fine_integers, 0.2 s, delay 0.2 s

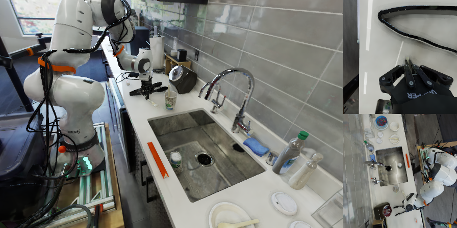R 391 452 191, 0 0 -100, 96 30 0, 8. Camera 123 -592 803, 34 75 -57, 93 -37 6
39085,45220,19086,18641,25269,53,847

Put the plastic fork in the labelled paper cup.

40460,45060,28234,20001,25270,2496,0
